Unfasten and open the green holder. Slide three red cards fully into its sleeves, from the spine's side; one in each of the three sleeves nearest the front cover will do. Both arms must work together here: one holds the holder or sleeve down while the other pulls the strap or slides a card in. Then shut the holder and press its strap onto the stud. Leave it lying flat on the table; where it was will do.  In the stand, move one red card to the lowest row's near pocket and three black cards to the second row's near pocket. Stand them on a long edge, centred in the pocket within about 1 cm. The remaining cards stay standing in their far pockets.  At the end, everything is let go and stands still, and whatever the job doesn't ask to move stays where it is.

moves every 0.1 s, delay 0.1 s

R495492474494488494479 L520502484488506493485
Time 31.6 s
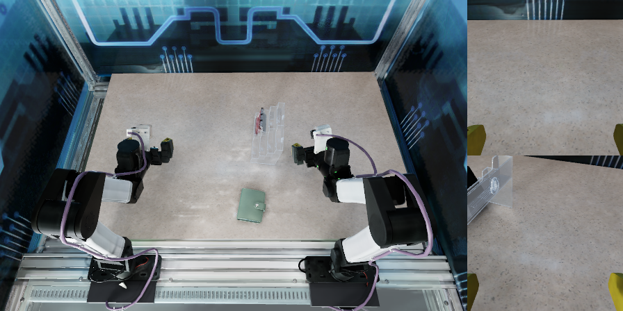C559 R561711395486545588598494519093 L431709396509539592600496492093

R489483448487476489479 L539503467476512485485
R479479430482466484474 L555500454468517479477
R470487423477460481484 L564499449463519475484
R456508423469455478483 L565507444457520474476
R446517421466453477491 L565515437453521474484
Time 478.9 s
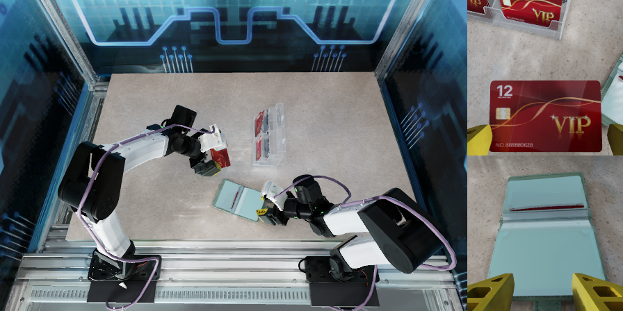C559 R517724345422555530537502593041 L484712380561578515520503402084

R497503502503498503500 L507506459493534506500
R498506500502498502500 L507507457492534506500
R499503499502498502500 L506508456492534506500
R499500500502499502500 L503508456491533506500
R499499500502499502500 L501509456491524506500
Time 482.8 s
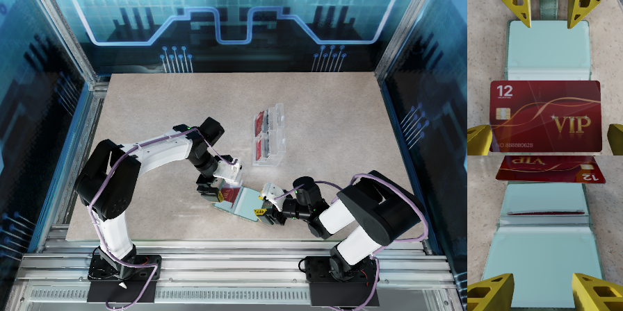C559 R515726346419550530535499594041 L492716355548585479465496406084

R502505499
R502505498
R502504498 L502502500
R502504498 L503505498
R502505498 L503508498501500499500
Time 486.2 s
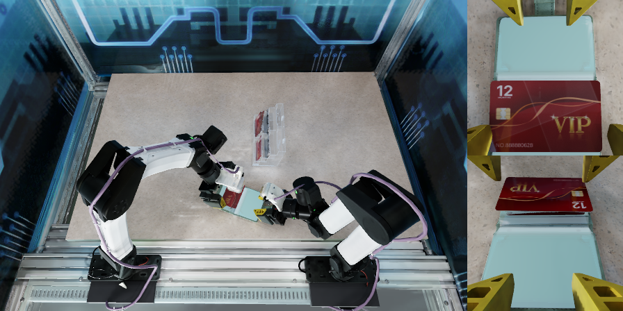C559 R515726346419550530535499594041 L494722353548586481465499406084

R501503499
R501503499
R502503499 L502499500
R502503499 L505499499
R502503499 L507499499
R502503499 L509498500
R502503499 L508498503
R502503499 L508498505
R501503499 L507499506503498499500
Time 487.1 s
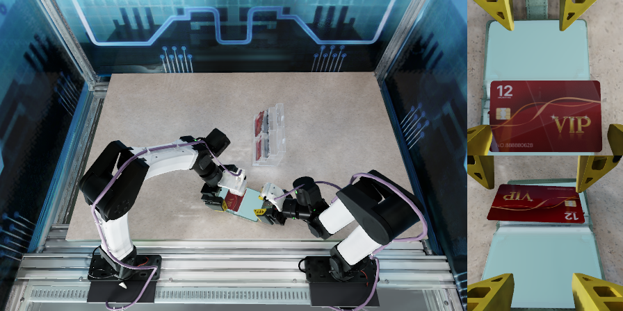C559 R515726346419550530535499594041 L495723351547586479464497407084

R502503499 L507499507503499499500
R502503499 L506498506503499498500
R502503499 L504498506
R502503499 L503497505
R502503499 L503498504
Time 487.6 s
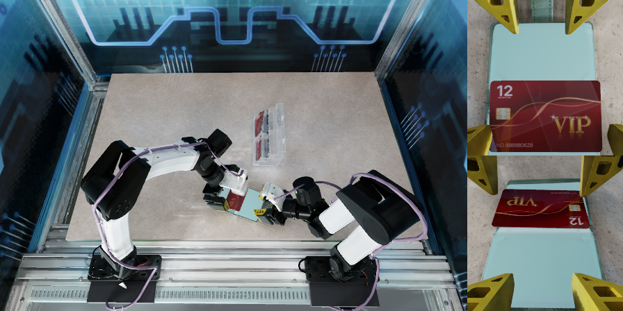C559 R515726346419550530535499594041 L496723351547586480465498406084

R502503499 L502498504
R501503499 L502498503
R502503499 L501498502
R502503499 L501498502
R502503499 L501498501
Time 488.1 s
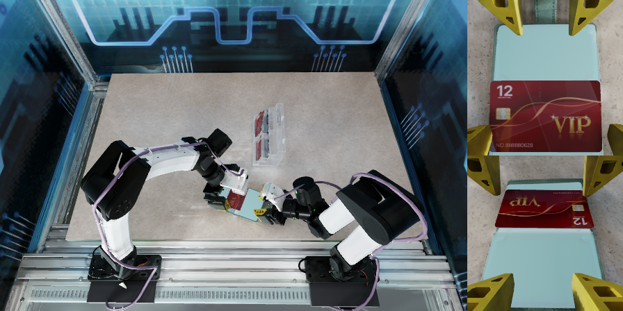C559 R515726346419550530535499594041 L497723352548586482465499406084

R501503499 L501498501
R502503499 L501498501
R502503499 L501498501
R502503499 L501498501
R501503499 L501498501
R501503499 L501498501
R502503499 L501498501
R502503499 L501498501
R502503499
R502503499
R502503499
R502503499
R501503499 L500500500
R501503499 L500501500
R502503499
R502503499 L500502500
R502503499 L500502500
R502503499 L500502500
R502503499 L500502500
R501503499 L499502500
R501503499 L499502500
R502503499 L499502500
R502503499 L499502499
R502503499 L499502499
R502503499 L499502499
R502503499 L499502499
R501503499 L499502499
R502503499 L499502499
R502503499 L499502499
R502503499 L499502499
R501503499 L499502499
R501503499 L499502499
R502503499 L499502499
R502503499 L499502499
R502503499 L499501499
R502503499
R502503499
R502503499
R501503499
R502503499 L499502499
R502503499 L499503499
R502503499 L499502499
R501503499 L500502499
R501503499 L500502499
R502503499 L500502499
R502503499
R502503499
R501503499
R502503499
R502503499
R502503499
R501503499 L500501500
R501503499 L500501500
R502503499
R502503499
R502503499
R502503499
R502503499
R501503499
R502503499
R502503499
R502503499 L500501500
R502503499
R502503499
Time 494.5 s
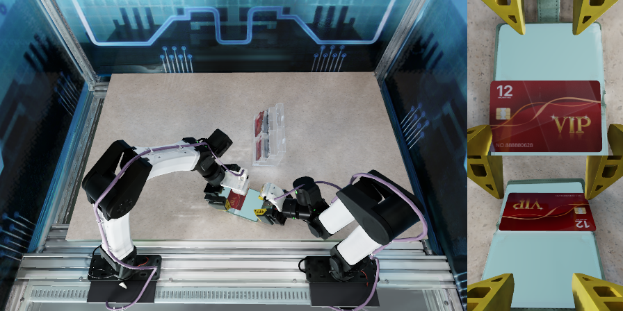C559 R515726346419550531535499594041 L497724352548586482465500406084

R501503499
R501503499
R502503499
R502503499
R502503499
R502503499
R502503499
R502503499 L500501500
R501503499 L500502500
R502503499
R502503499
R502503499
R501503499
R501503499
R502503499
R502503499
R502503499
R502503499 L500500500
R502503499 L500501500
R501503499
R502503499
R502503499
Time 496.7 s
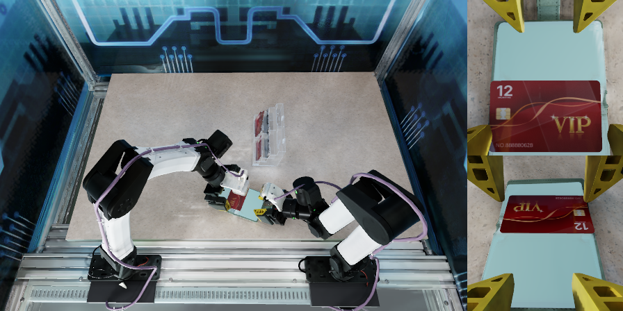C559 R515726346419550531535499594041 L497725352548586482465500406084

R502503499
R501503499
R501503499
R502503499
R502503499
R502503499 L500501500
R502503499
R502503499
R501503499
R502503499
R502503499
R502503499
R501503499
R501503499
R502503499
R502503499 L500501500
R502503499
R501503499
R502503499
R502503499
R502503499
R501503499
R501503499
R502503499
R502503499
R502503499 L500501500
R502503499 L500502500
R502503499
R501503499
R501503499
R502503499
R502503499
R502503499
R502503499
R502503499
R501503499 L500498500
R501503499 L500496500
R502503499 L500495500
R502503499 L500493500
R502503499 L500493500
R501503499 L500493501
R502503499 L500493501
R502503499 L501493501
R502503499 L501492501
R501503499 L501493501
R501503499 L501493501
R502503499 L501493501
R502503499 L501493501
R502503499 L501493501
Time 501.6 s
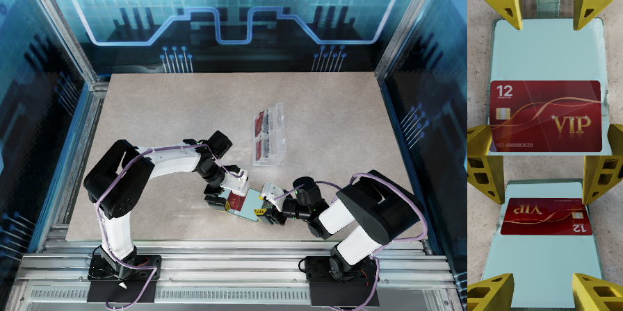C559 R515726346419550531535499594041 L497726352548586482465499406084

R501503499 L501494502
R501503499 L501494502
R501503499 L502495502
R502503499 L502495501
R502503499 L501496501
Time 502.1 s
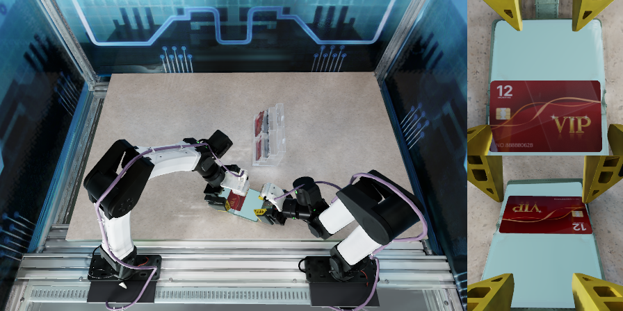C559 R515726346419550531535499594041 L497725352548586481465499406084

R502503499 L501496502
R502503499 L501498501
R502503499
R502503499
R501503499
R501503499 L498500501
R501503499 L495500502500500501500
R502503499 L494499502
R502503499 L492499502500500502500
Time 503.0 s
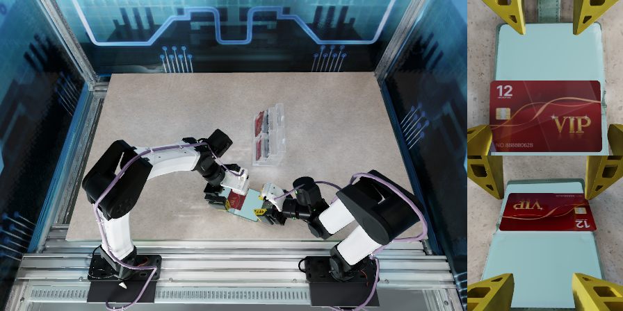C559 R515726346419550531535499594041 L497724352548586482465500406084

R502503499 L492500504
R502503499 L492502504
R502503499 L493502504
R502503499 L495502502
R501503499 L496502501
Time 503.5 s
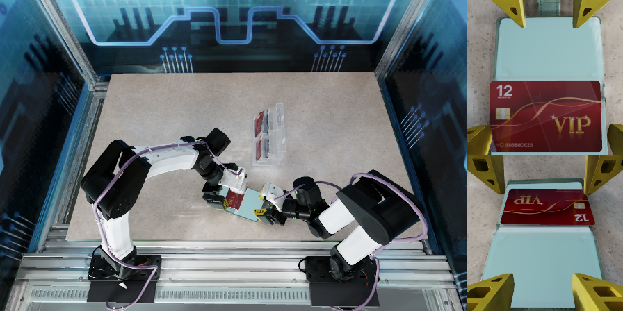C559 R515726346419550531535499594041 L496724353548586482466499406084

R501503499 L496502501
R502503499 L496502501
R502503499 L496502501
R502503499 L496502501
R502503499 L497502501
R502503499 L498501500
R501503499
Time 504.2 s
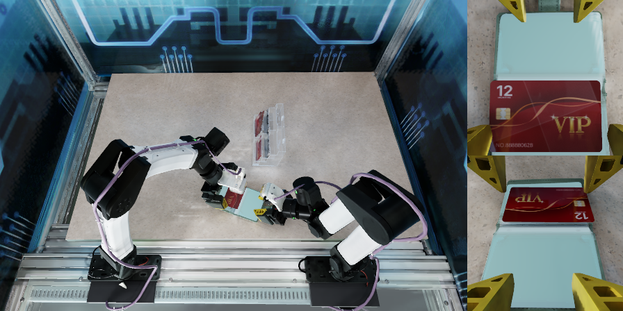C559 R515726346419550531535499594041 L495724353547586482465500406084

R501503499
R501503499
R502503499 L500502499
R502503499 L500503499
R502503499 L500503499
R502503499 L500504499
R502503499 L500504499
R502503499 L500504499
R502503499 L500504499
R502503499 L500504499
R502503499 L500504499
R501503499 L500504499
R501503499 L499504499
R501503499 L499504498
R502503499 L499504499
R502503499 L500503500
R502503499 L500502500
R502503499
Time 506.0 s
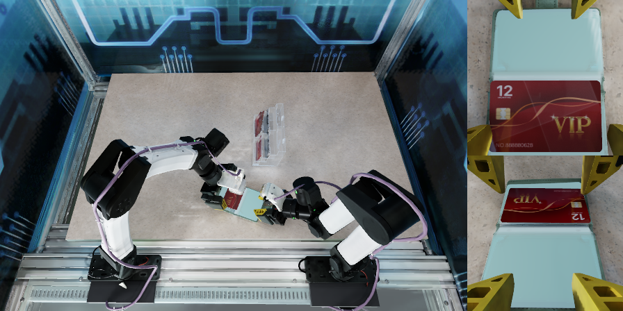C559 R515726346419550531535499594041 L494725353547586482465499406084

R502503499
R502503499
R501503499
R501503499 L500502500
R501503499 L500503500
R502503499 L500504500
R502503499 L500505500
R502503499 L500505500
R502503499 L500505500
